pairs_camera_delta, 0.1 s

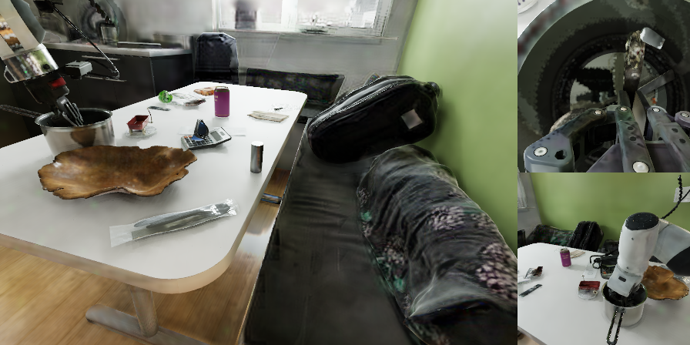R -485 -97 701, 25 79 55, 35 46 -82, 11. Camera 331, 6 -87 -49

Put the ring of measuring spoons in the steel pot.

position x=-4 y=+1 z=+3 rotation rx=+0.2 ry=-1.5 rz=+1.5 grip=-11
